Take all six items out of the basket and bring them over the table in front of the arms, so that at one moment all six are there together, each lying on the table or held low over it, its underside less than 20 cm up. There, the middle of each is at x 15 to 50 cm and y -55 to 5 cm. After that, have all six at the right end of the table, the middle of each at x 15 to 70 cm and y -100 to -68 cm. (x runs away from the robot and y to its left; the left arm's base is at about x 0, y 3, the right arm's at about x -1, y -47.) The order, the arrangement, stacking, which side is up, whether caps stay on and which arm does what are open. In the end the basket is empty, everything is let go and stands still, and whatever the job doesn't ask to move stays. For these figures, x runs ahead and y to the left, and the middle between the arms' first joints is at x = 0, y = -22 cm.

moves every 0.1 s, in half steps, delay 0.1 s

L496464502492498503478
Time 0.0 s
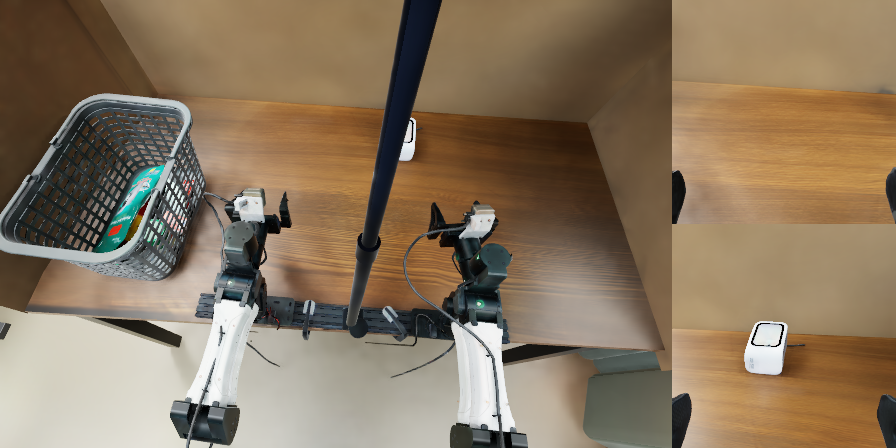C562 R578671355491502600600502509103 L461676363508510599599492493102

L491430507484496503478
L468392507479488508489
L448374506479480512500
L432382504479474516500
L426390502477474518500
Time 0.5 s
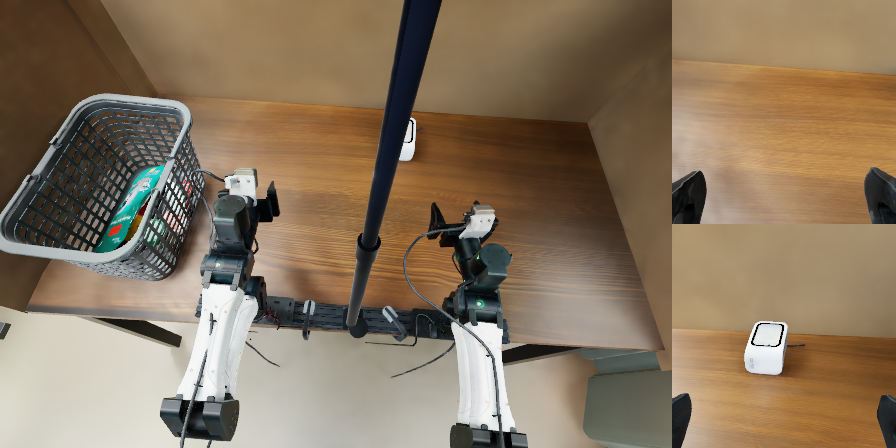C562 R578671355491502600600502509103 L456665363500530595600496501081

L418402501476474520500
L414404503476474520500
L410408503476476520500
L406412502474478520500
L412422499475484518500
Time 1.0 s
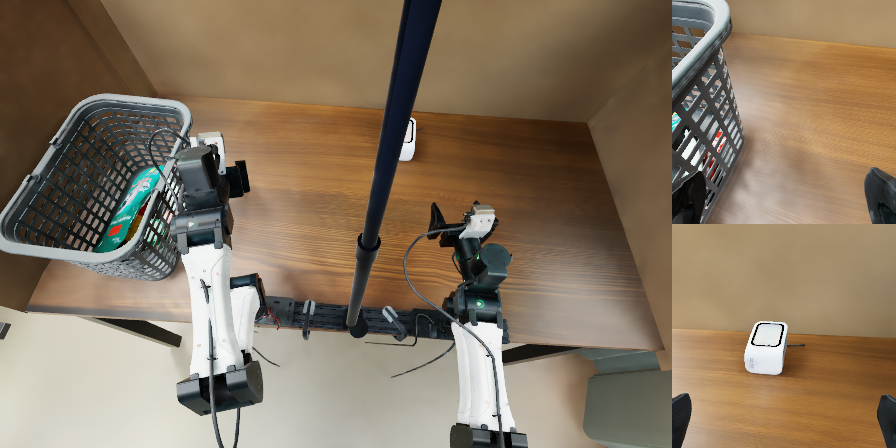C562 R578671355491502600600502509103 L438648362476551582597509523081

L420430500479488514500
L430438502481492512500
L430442502481494512500
L428446500479496510500
L428448498479496510500
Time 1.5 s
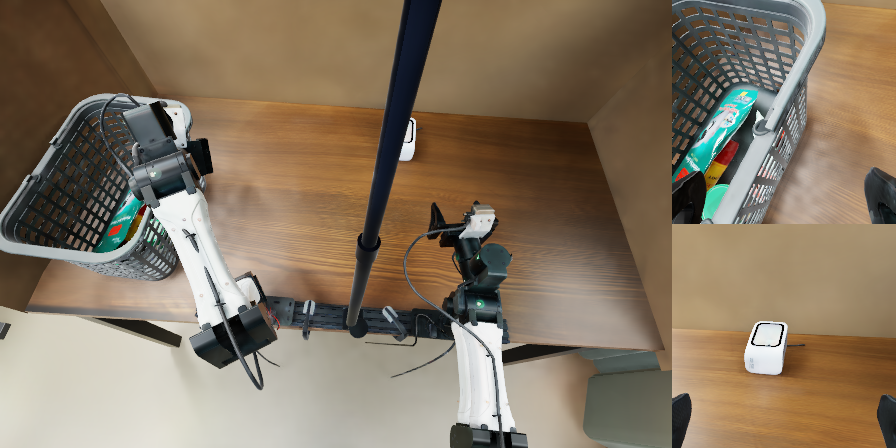C562 R578671355491502600600502509103 L420638360462565566592520533081

L427452496477498508500
L427460494476500506500
L433458493480500506500
L454468498486502505500
L464474499488504505500
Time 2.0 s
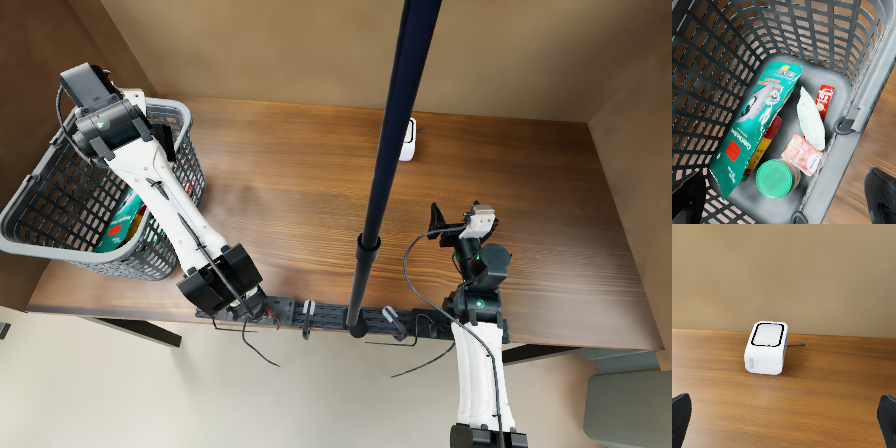C562 R578671355491502600600502509103 L404632358459577548590528533081

L465476495490504505500
L463478493490502505500
L467482495492502503500
L474484498492502503500
L476484498494502502500
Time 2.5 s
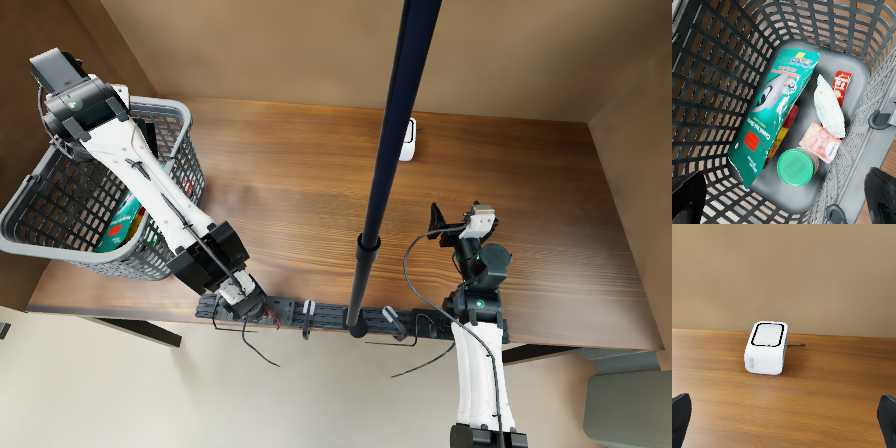C562 R578671355491502600600502509103 L398631357459582541591530530081

L478484498496500502500
L476486496496500502500
L476486498494500502500
L482488497
L486490501
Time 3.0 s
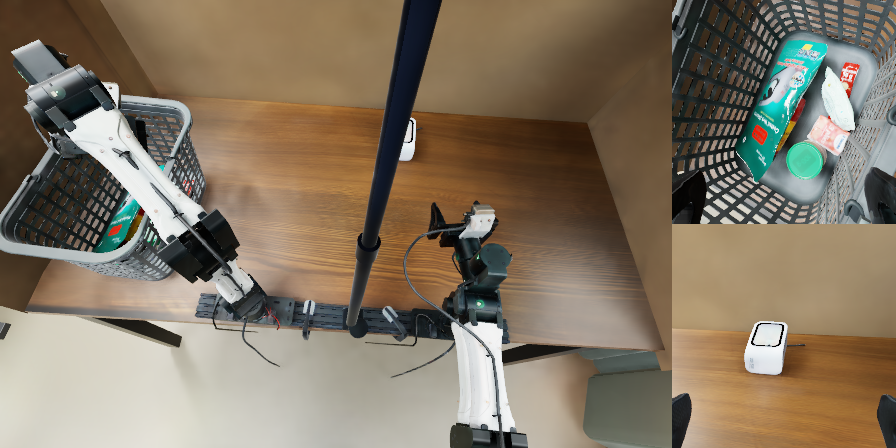C562 R578671355491502600600502509103 L395630356460584538591530529081

L492490499
L492490499
L492492499
L492492499
L494494500
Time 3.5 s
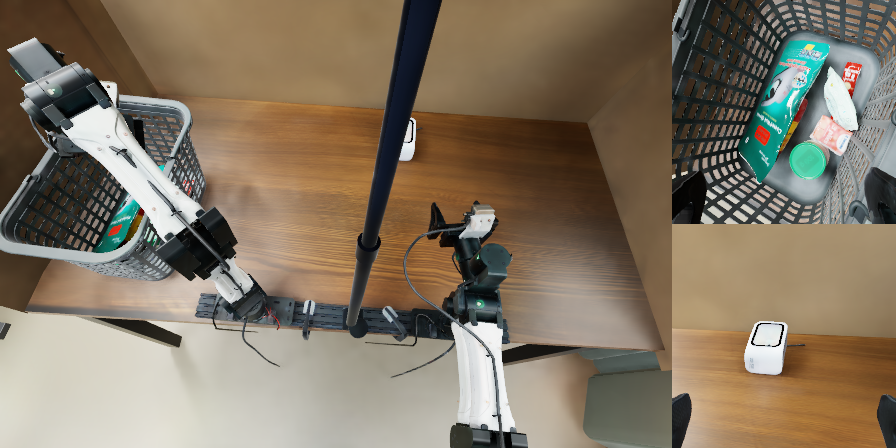C562 R578671355491502600600502509103 L394629356460583538591531528081

L496496500
hold
hold
hold
hold
L482524503490500501479
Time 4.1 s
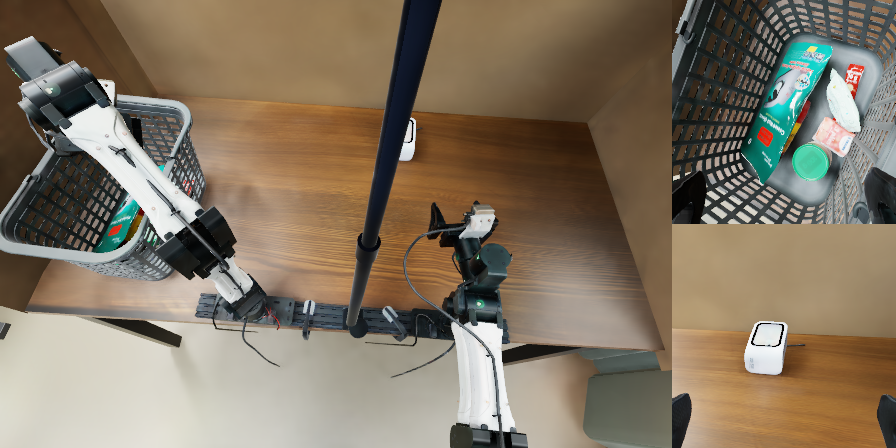C562 R578671355491502600600502509103 L394628356459583538591531529081

L463546509478502500479
L461552509476502500491
L453560512474504498500
L451560510474506500500
L447566512472508500500
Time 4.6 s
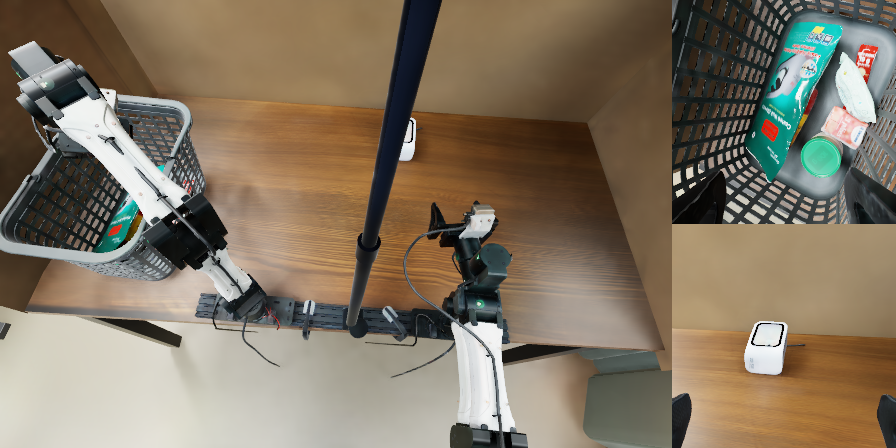C562 R578671355491502600600502509103 L388636358461588528592533523061

L447574516476508502500
L451578516480508502500
L457582514482506501500
L471592514482508499500
L485598515482510499500
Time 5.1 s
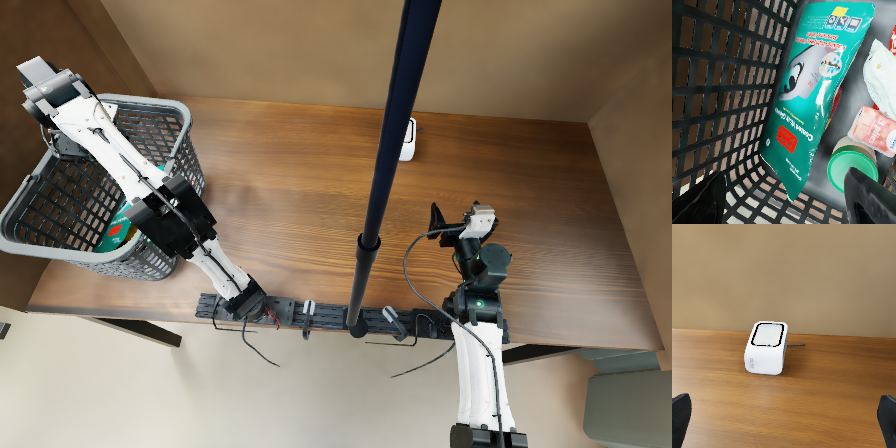C562 R578671355491502600600502509103 L377649363460590520592537515061

L497600514482512499500
L505600514480516500500
L513598517478518500500
L517592517478518500500
L515572511482514499500
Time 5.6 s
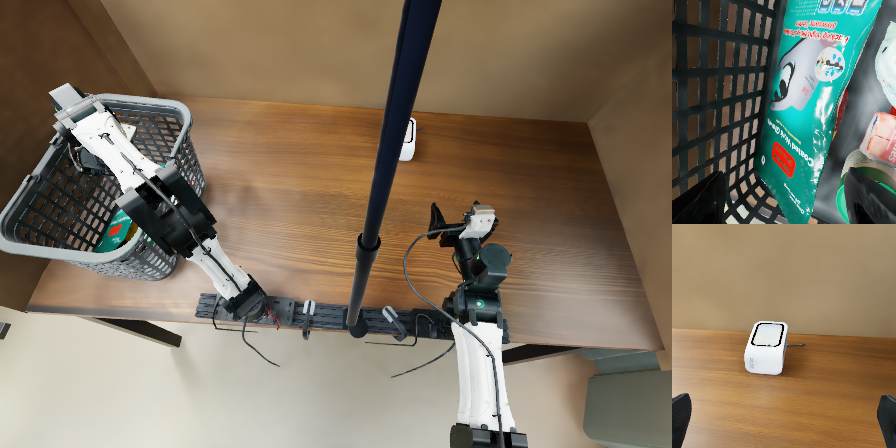C562 R578671355491502600600502509103 L375668366460591513592540503061

L515564507482512499500
L513556507484510499500
L515556509486510499500
L515554507486510499500
L514546505488508499500
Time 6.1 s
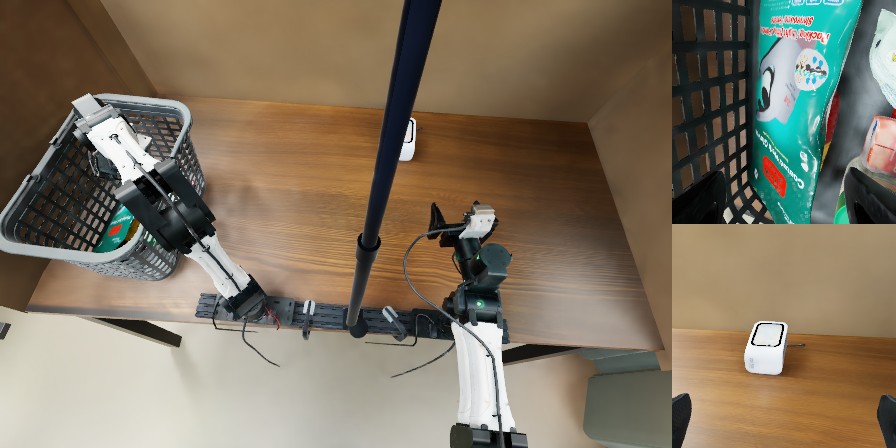C562 R578671355491502600600502509103 L376677368460591509591540495061

L512540505490508499500
L512538505490506499500
L512540503490506499500
L514540505490506499500
L514538503492506497500
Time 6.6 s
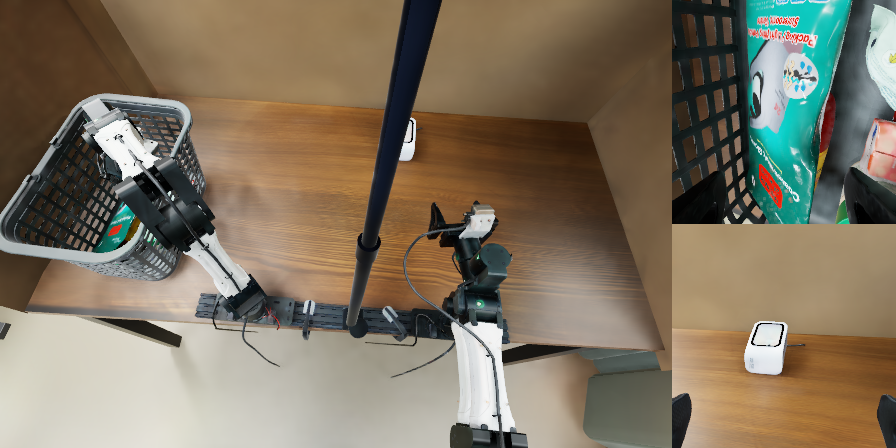C562 R578671355491502600600502509103 L376680369460591507591540491061

L512530503494504496500
L512526501494504498500
L512522501496504498500
L512522501496504498500
L512520501
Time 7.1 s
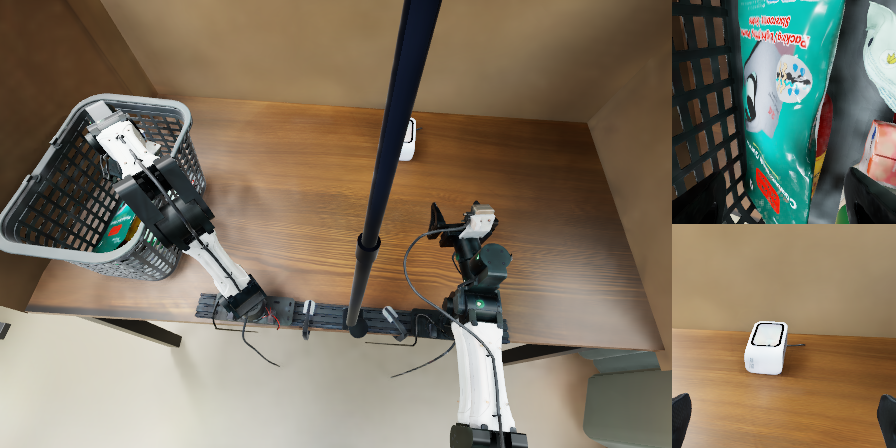C562 R578671355491502600600502509103 L376682369460592506591540489061

L512520501
L510514501
L506508502
L502504500
hold
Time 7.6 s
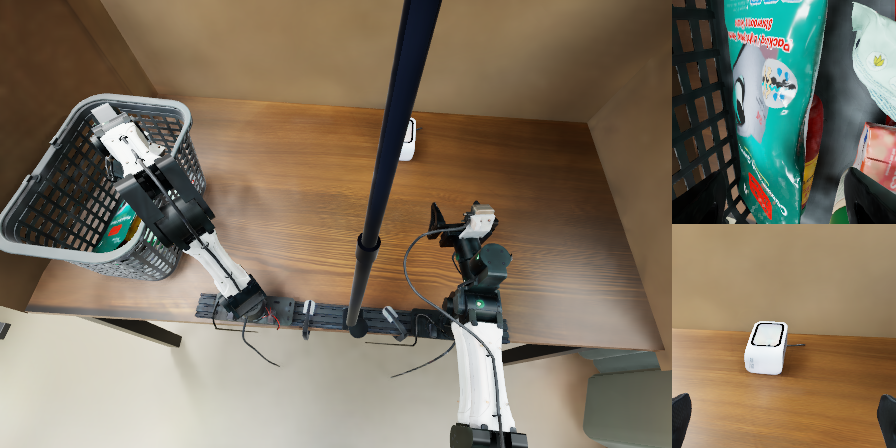C562 R578671355491502600600502509103 L378684369461592505591539487061

hold
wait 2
L495526488
L490554477
L494552470
L482552477
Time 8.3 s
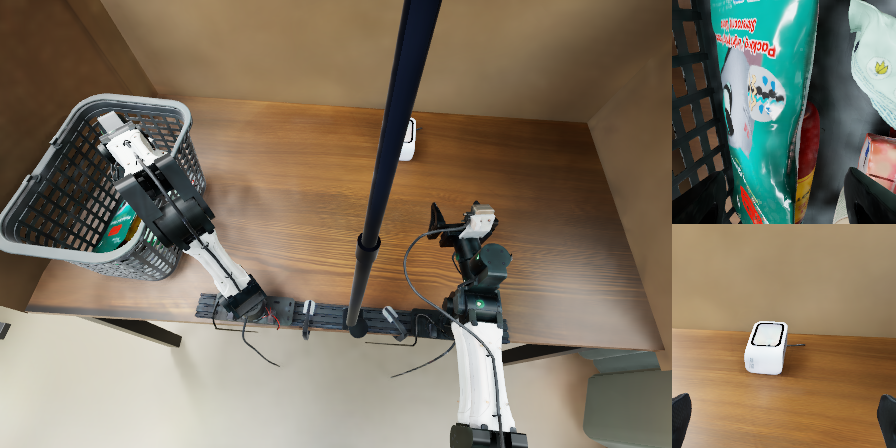C562 R578671355491502600600502509103 L378691368461592505591540486061

L471552492
L477546494
L489544491496498494500
L490530495
L490522497500498496460
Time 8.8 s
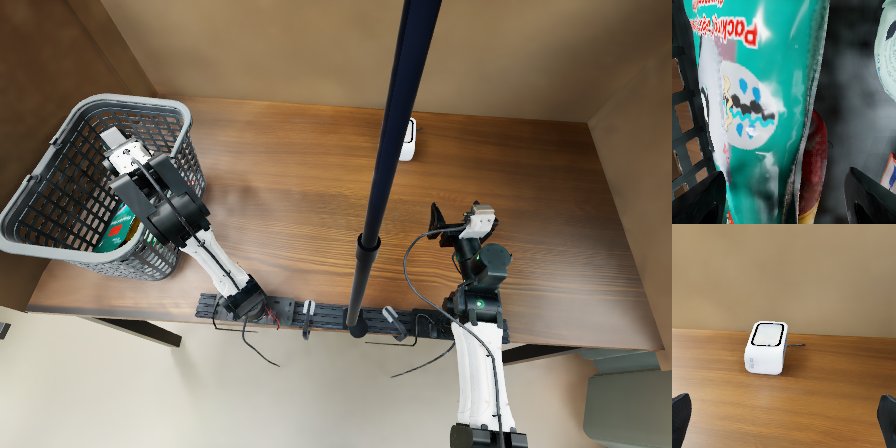C562 R578671355491502600600502509103 L373699367459591505590541486061

L492522495500498494460
L496514494499500490460
L500514496497500484475
L498502502499500484479
L496490506501500484482
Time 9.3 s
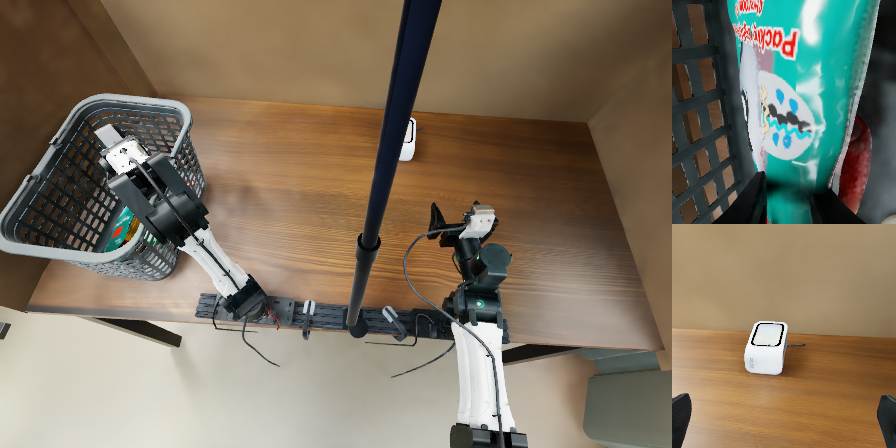C562 R578671355491502600600502509103 L369696368455589504588545487018

L500482504501500486483
L502476502503500490485
L500482504505500492486
L498488504507500493487
L496488506508500495487
